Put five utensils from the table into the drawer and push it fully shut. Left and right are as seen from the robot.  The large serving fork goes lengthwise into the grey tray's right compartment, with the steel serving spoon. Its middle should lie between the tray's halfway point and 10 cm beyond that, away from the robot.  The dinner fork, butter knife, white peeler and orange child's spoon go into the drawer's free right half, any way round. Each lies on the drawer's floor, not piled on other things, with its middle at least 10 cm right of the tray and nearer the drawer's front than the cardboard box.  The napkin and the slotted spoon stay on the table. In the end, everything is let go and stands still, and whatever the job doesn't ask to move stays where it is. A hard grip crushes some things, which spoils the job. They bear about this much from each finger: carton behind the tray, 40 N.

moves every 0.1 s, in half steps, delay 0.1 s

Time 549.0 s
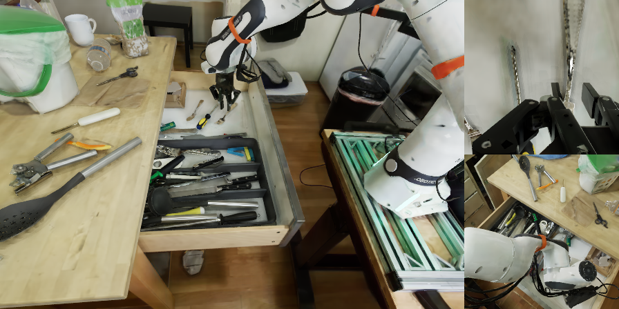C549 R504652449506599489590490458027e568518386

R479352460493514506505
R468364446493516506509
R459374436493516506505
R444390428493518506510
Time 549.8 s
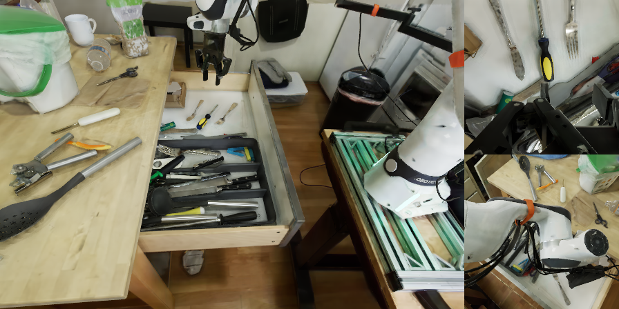C549 R488615435493599485586498449049e575498376

R441464441495514503500
R439470441495514503500
R436472444497514503500
R430472444497514503500
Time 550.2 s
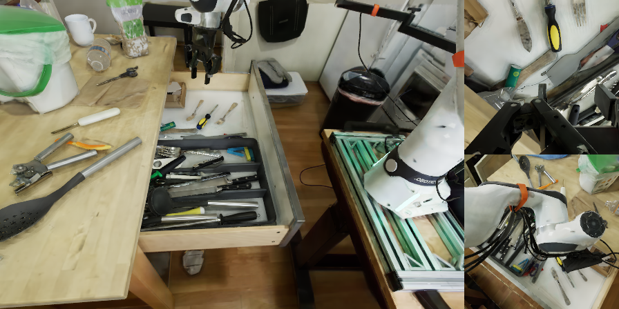C549 R480609425489598483584500445051e575496372

R422472446497514505500
R420474448497514505500
R419476449497514505500
R417476449498516507500
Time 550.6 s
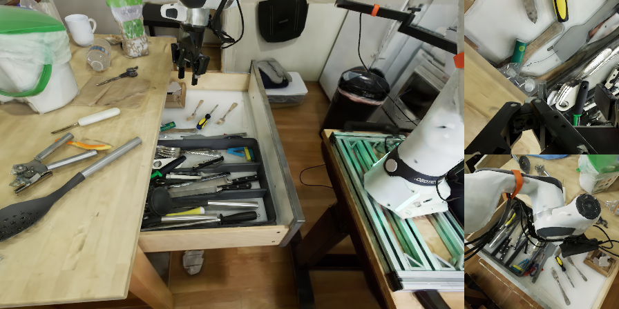C549 R470604416486597482581501441051e574495369

R417480451498516507500
R413482452498516507500
R411484453498514507500
R409486453498514507500
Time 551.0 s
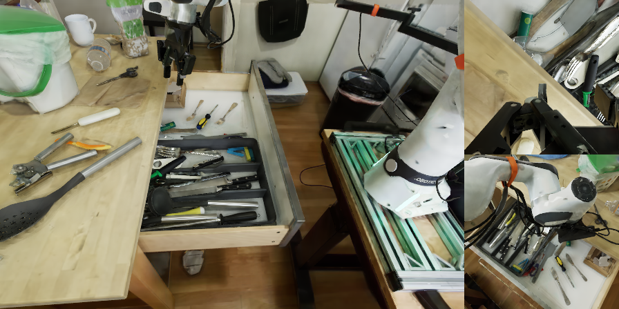C549 R460599406481596481578503437051e572495366

R407488454498514507500
R405490452498514507500
R405492454498514507500
R403492453498516507500
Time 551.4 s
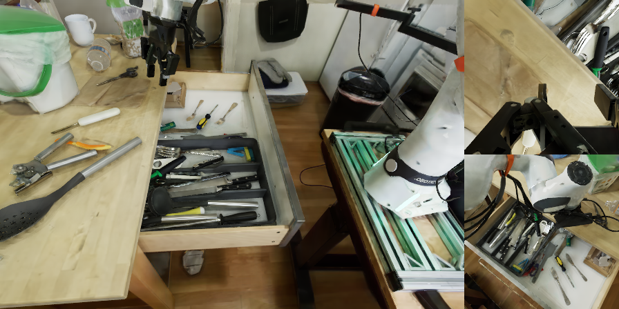C549 R450595398477595481575505434051e569497363

R403492453498516507500
R403492453498514507500
R401496451498514507500
R398500450498514507500
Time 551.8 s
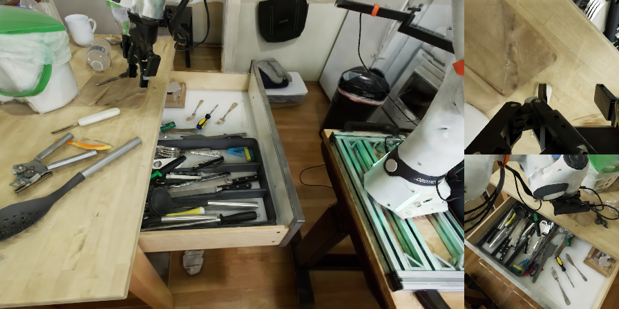C549 R439591389472594481571507430051e566500361

R399502452498514507500
R396514450498514507500
R400522456498514507500
R405528461500514506500
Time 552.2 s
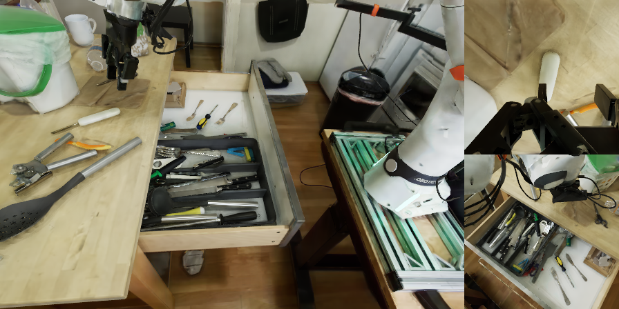C549 R428589380468593480568508427051e561505358

R418528472500512506500
R431534481502510506500
R442536490501508504500
R451538494501508504500
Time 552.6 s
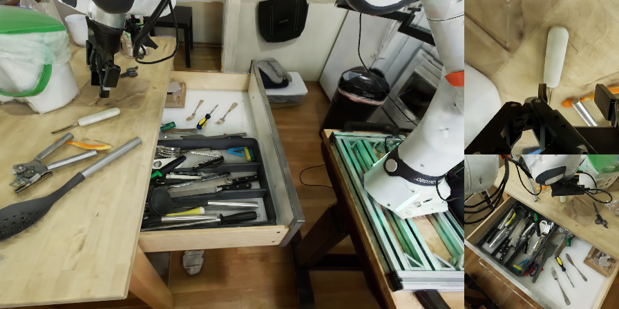C549 R420591375465592481565509424051e556512357

R456536497501506502500
R462534495501506502500
R463530493501506502500
R465530491501506502500
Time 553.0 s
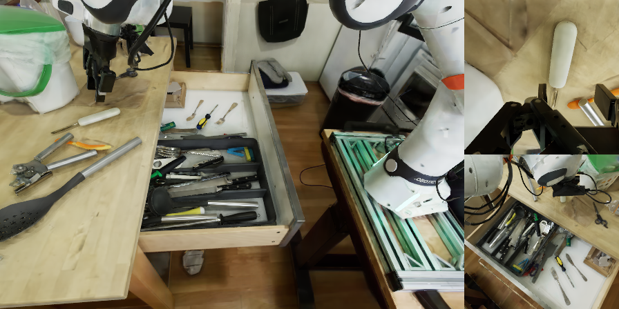C549 R416594375464591481563509423051e554517357

R466528490501506502500
R468526490
R473522492
R476520494
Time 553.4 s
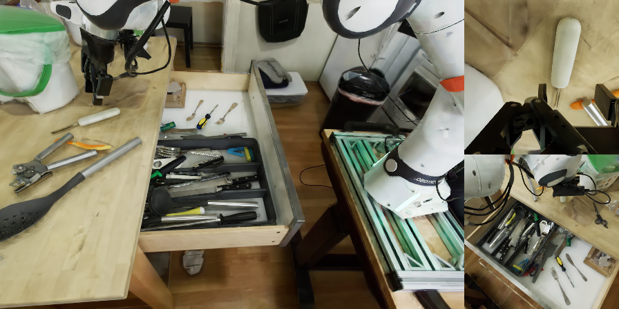C549 R414596374463591481563509423051e553519357

R478516495
R480516495
R482516494
R484516494
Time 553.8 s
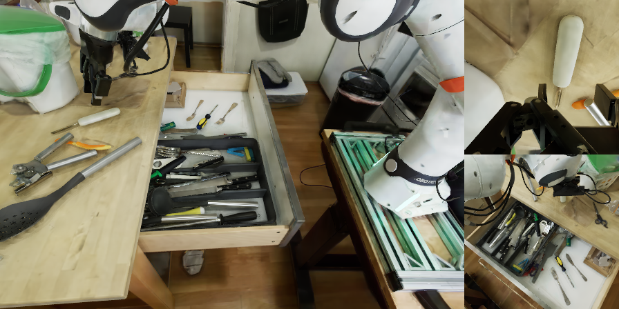C549 R413597374462591481562509422051e552521356

R484514496
R487508499
R491500504
R496494507
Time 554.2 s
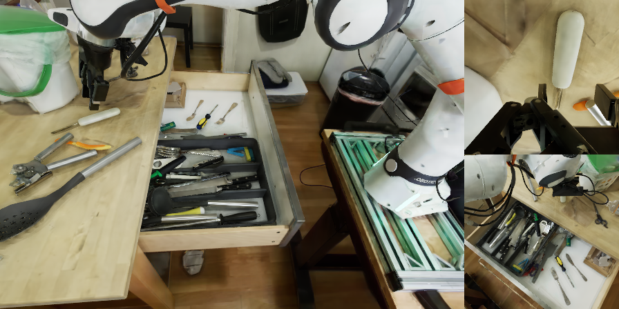C549 R412599373462591481561509421051e551524356

R500494508
R505496505
R507500502
R508502500
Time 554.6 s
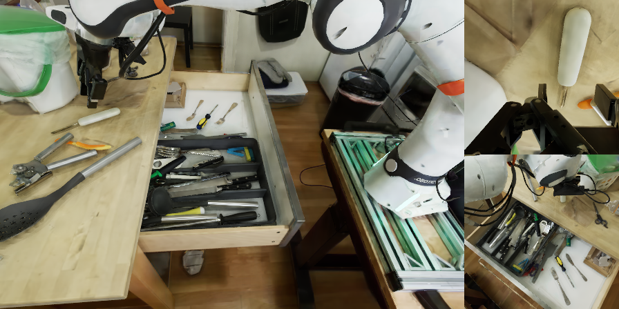C549 R410598374461590482561510421051e551525356

R508502498
R508502498
R508502498
R506500498
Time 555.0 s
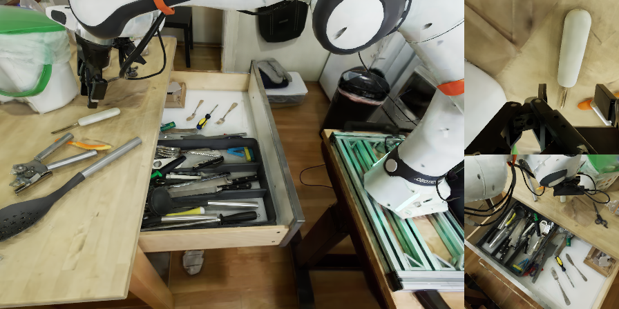C549 R411599374462591482561511421051e551525356

R506500498
R504500499
R504498499
R504498499
R504498499
R504498499
R502496499
R502496499
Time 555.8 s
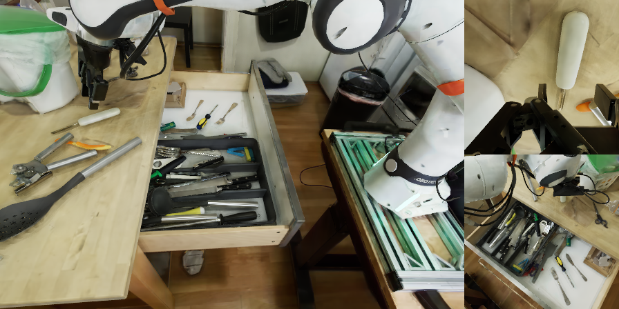C549 R411599374462591482561510421051e551525356

R502496499
hold
hold
hold
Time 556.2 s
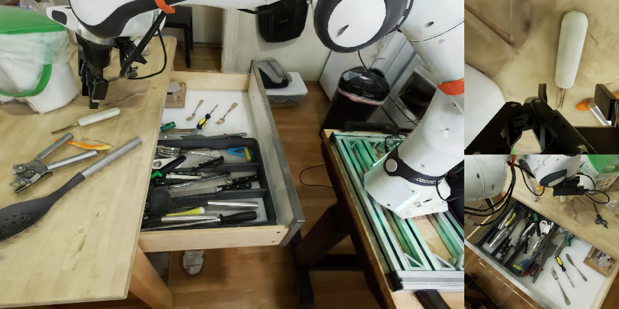C549 R412599373462591482561510421051e551524356

hold
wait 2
R499522502
R499538502500502500500
R497544505
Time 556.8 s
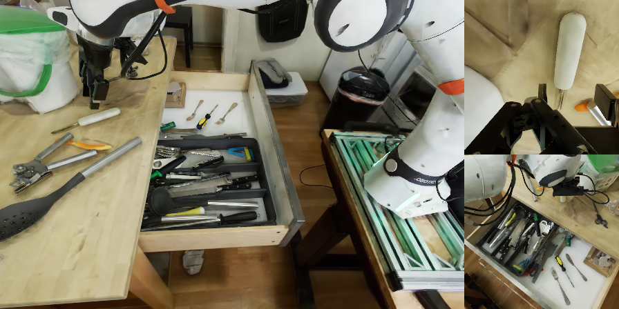C549 R412600373463591482561509421051e551524356

R491546506
R487544505
R485542506502502506500
R485534504502502506500
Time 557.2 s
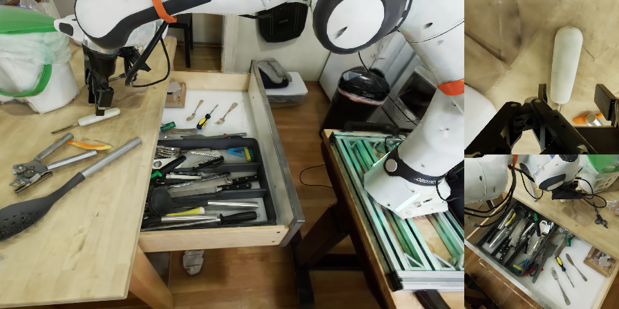C549 R414605373465592482561508421051e551525356

R484530502502502506500
R484526500
R484526500
R484524502
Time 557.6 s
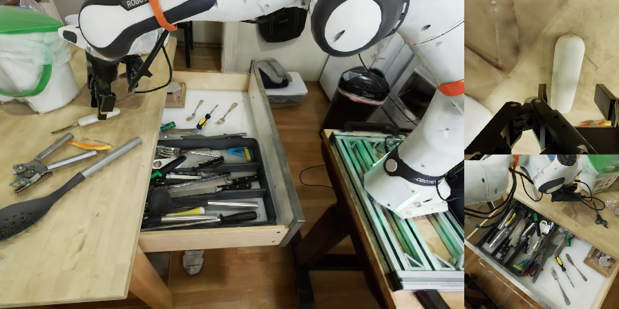C549 R414608374464592483560509421051e550526356

R482524503
R482522503
R482518503500500506500
R482514503500500506500
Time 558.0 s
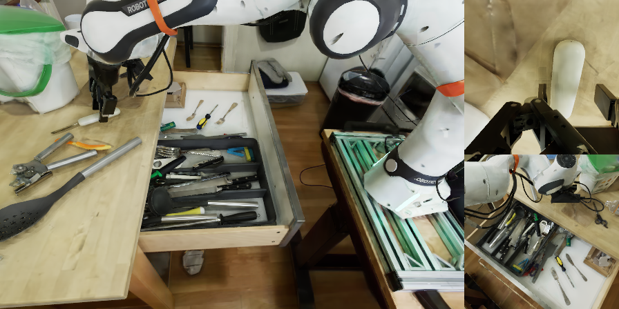C549 R414611374464592483560509421051e550527356

R482510503500500506500
R482510503500500506500
R482508503500500506500
R484508500
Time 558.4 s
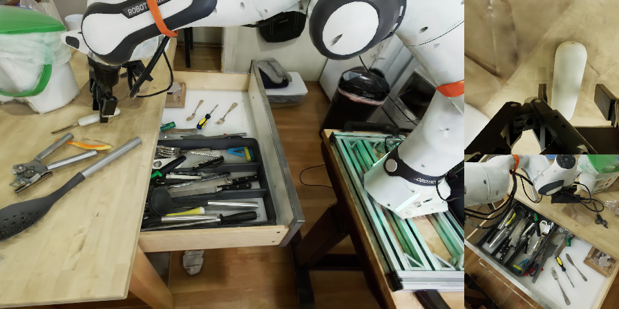C549 R413611374464592483560509420051e550527356

R485506500
R487502497
R491498496
R495496497
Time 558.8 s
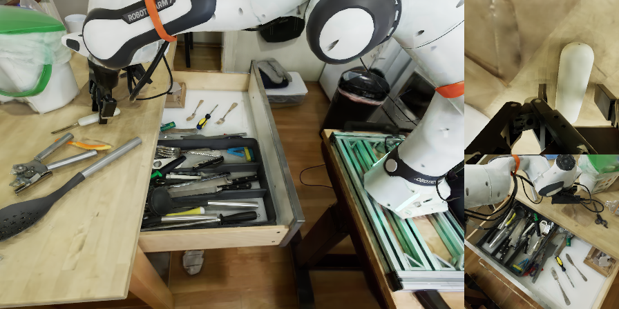C549 R412613374462591484559510420051e550529356

R498496499
hold
hold
hold
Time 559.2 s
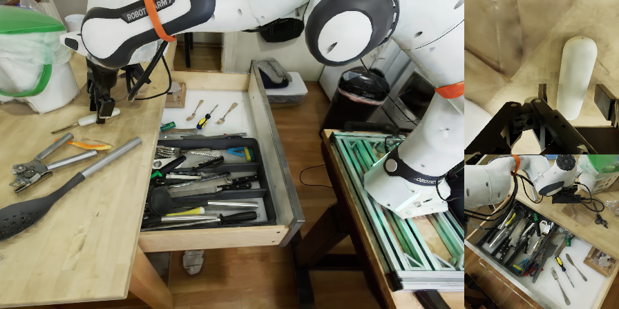C549 R411612374461591483560511420051e549530356

R504502501
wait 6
R504500499499498498460
R504500499499498498460
R504500499499500498460
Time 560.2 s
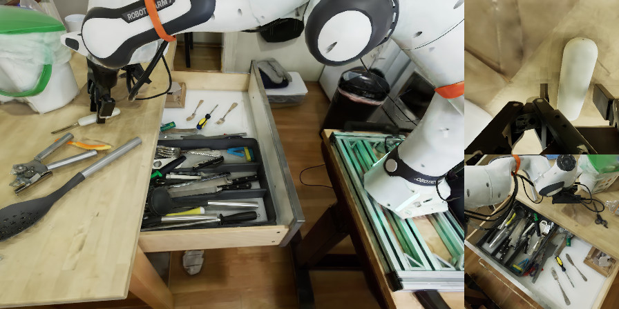C549 R411612374462591483560510421044e549530356

R502500499500500500461
R502498499500500500469
R502500499500500500472
R502500499500500500472
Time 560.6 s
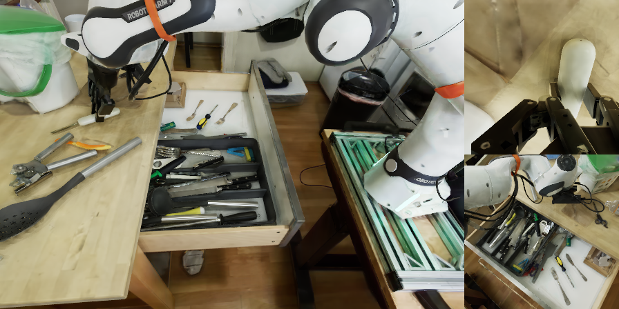C549 R411612374462591483560510421028e550529356

R502500499500500500472
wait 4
R505482503
R510464506
R522434513500508500490
R532408521500516500490
R554398532501532498490
R571400544501546498490
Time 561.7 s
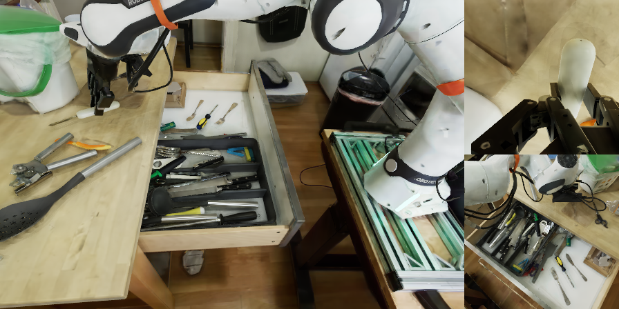C549 R413605376461590483558510419028e552523356

R587426550501554498490
R598450551501556498490
R584472536501544498490
R586488538501544498490
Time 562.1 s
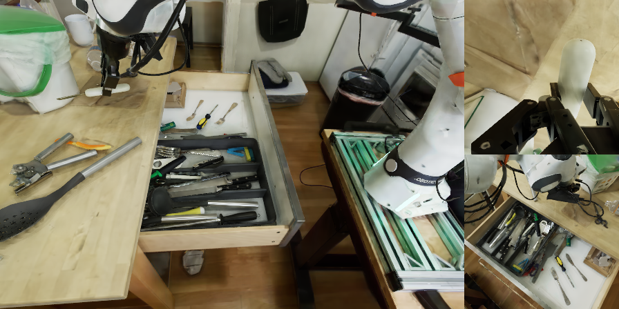C549 R422595383459591492538510408028e558508354

R587496539502548499490
R571496533502540501490
R574496537502542501490
R577494540502546501490
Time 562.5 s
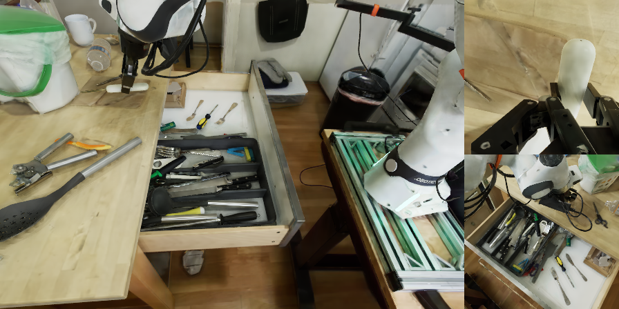C549 R433596389460591501520510403028e564499351

R563490535502540501490
R565490537503542503490
R571490542503546503490
R559488534505538503490
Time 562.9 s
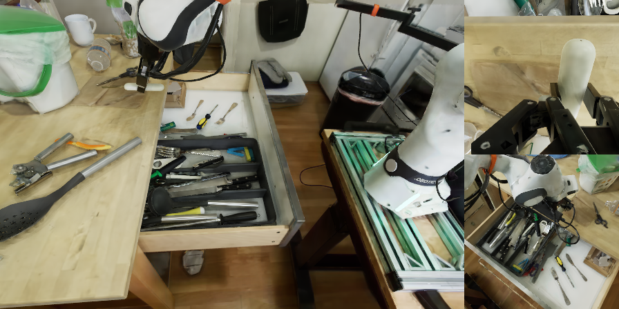C549 R443598395461592508501509400028e567494348

R563488537505540503490
R567488543505544503490
R553486536505538503490
R558486539505540503490
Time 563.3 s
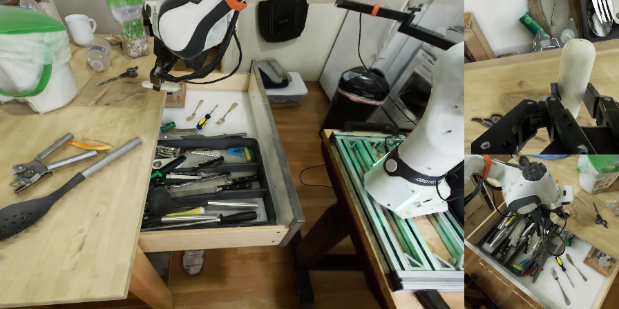C549 R453600401464592516481509402028e571490345

R562486542505544505490
R550484534505536505490
R555484537505538505490
R558484541505542505490
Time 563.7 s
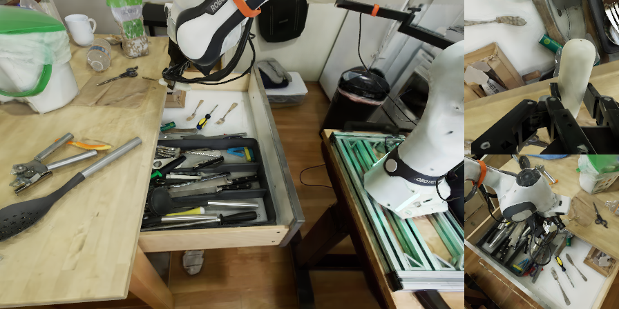C549 R463601406469592523463510408028e573488342

R546482535505536505490
R549484537505538505490
R554484540505542505490
R542482535506534507490
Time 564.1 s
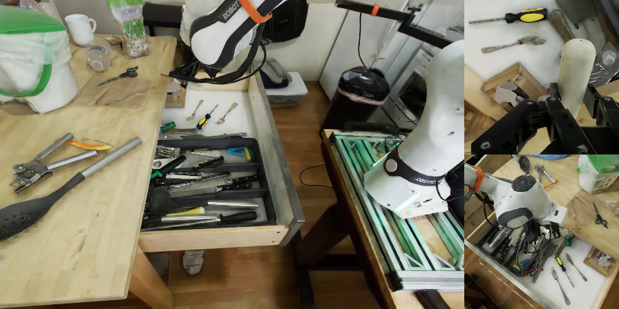C549 R473603412475592529446511417028e574487340

R545484538506536507490
R550486543506540507490
R538482536505534505490
R542488541507538504490
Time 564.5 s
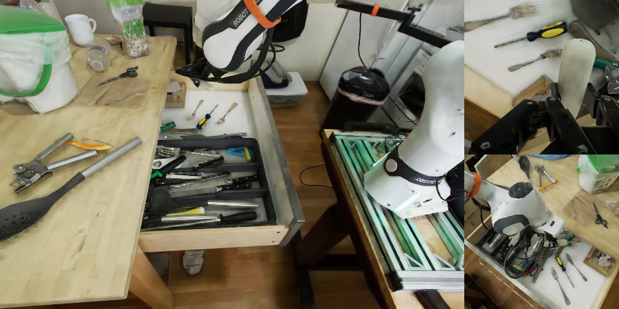C549 R483605418481592533431511429028e575486337

R545492544507542504490
R533492539507534504490
R538502542507538502490
R541508547507542502490
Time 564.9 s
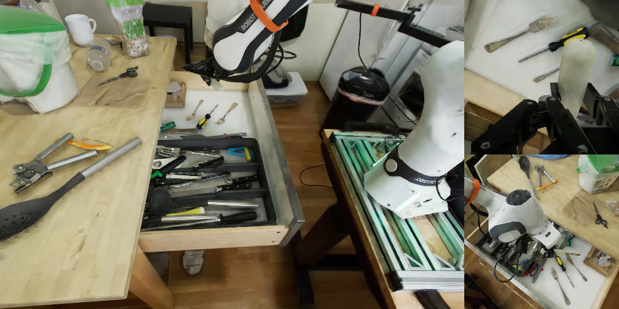C549 R493606422487592536419511443028e576486335

R529504542509536502490
R530510544509538502490
R532518545507542502490
R520512538507536502490
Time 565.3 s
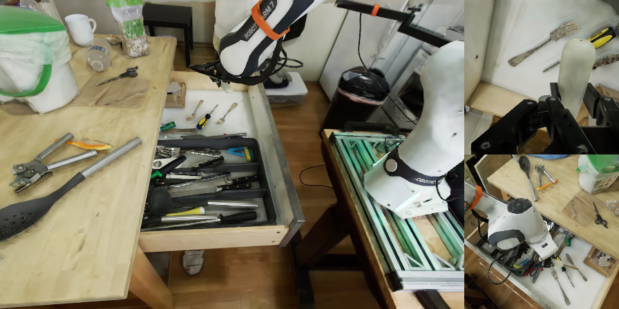C549 R502611427495592538410512459028e573488334

R523520542509538502490
R524530543509544502490
R514522540507536502490
R515532544509538502490
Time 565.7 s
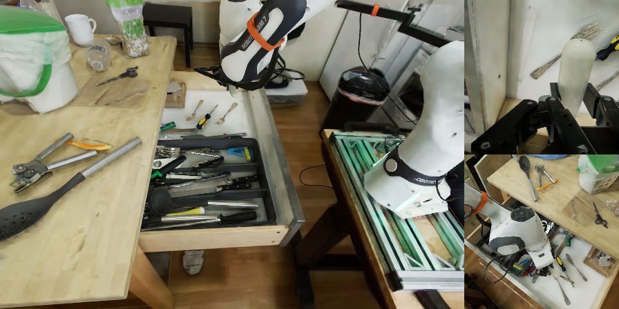C549 R510617431503592539404512477028e569492333

R514540546509542502490
R502532539507536502490
R495544538507538502490
R491556537507542502490
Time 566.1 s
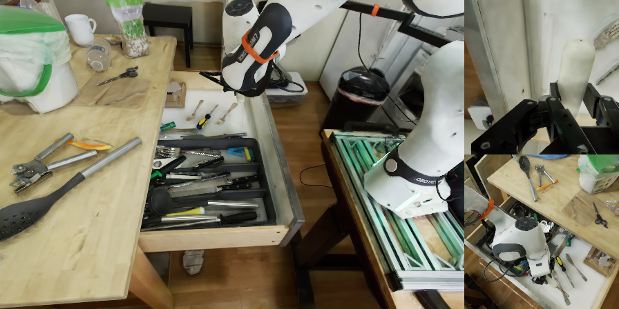C549 R518624435511592538401514496028e564497332

R484546535507536502490
R482558536507532502490
R480566534507530502490
R479570532507528502490
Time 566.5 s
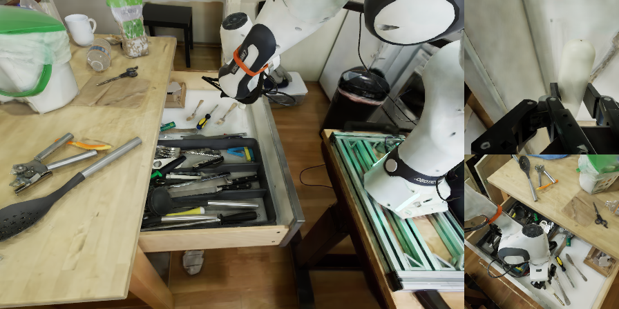C549 R522634437518591536402514513028e559505333

R477578531507520502490
R473578530507512502490
R470572526505508505490
R463550526507504504490
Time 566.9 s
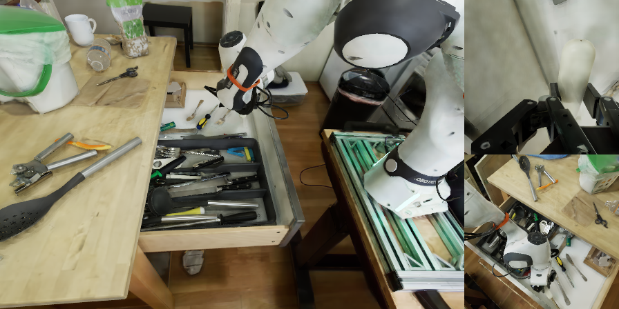C549 R525646438523591534404516523028e553514336

R459540527508502506490
R457532524508500506490
R456528522506500509490
R458526521506500509490
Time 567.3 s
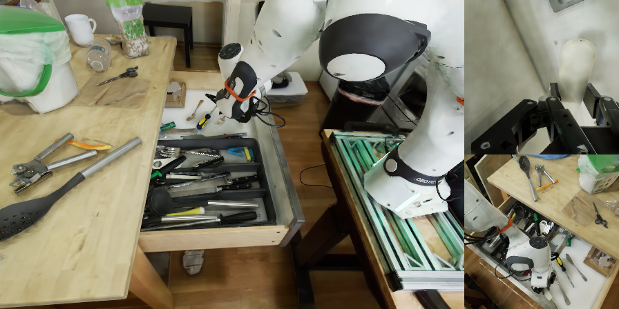C549 R526653439524591534404516524028e551520338

R458522521506500507490
R458514521506500507490
R458512521506500507490
R457514519506500507490
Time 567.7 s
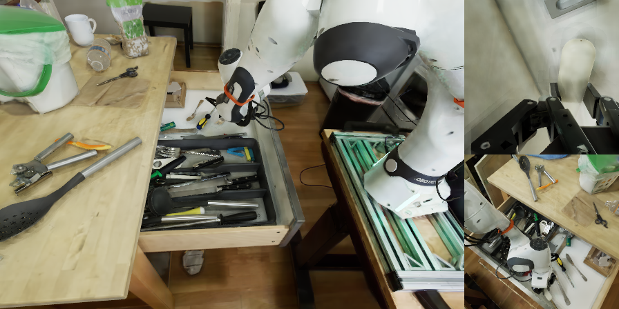C549 R526657439524591534404516524028e550522339

R459516519506500507490
R459514519506500509490
R459510519508500508490
R459504519508500506490
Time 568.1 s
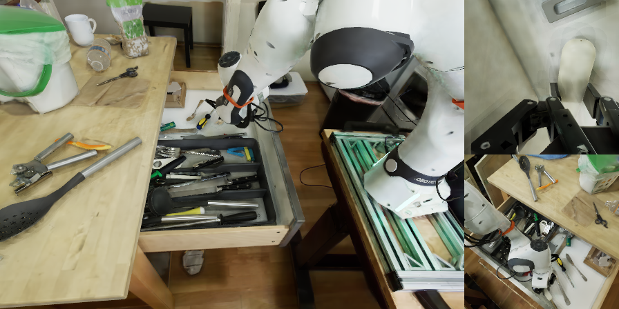C549 R525659439524591534404516524028e549524340

R459500519506500507490
R459498519506500507490
R461496516506500507490
R469498514505500505490
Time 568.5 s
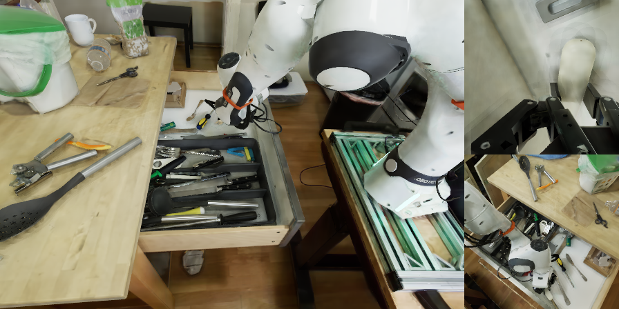C549 R524660440523591535404515524028e549525340

R480500511
R492502508
R499500504
hold
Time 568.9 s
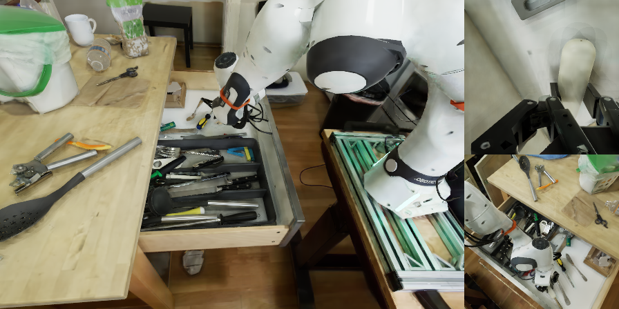C549 R520660441521591536404512525028e549526340

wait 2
R502496499
R502496499
R502496499
R502496499
R502496499
R502496499
R502496499500500500520
R501496498500500500520
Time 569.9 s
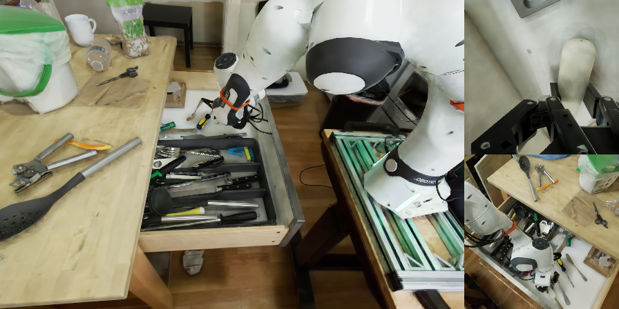C549 R520660442521591537404512525028e548527340

R501498498500500500520
R501498496500500500513
R501498496498500501505
R501498496
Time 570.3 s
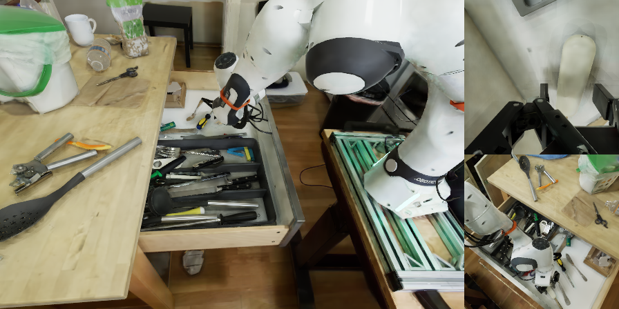C549 R520660442521590537404513525048e548526340

R501498496
R501498496
R501500496
R503500495
R503500497
R501502498
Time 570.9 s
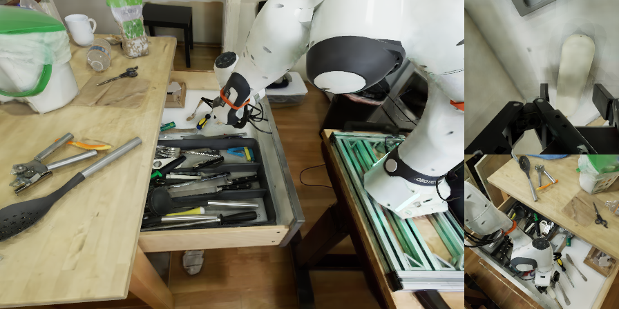C549 R520660442521591537404512525048e549526340

R499468496
R497436497
R494396491
R492368484
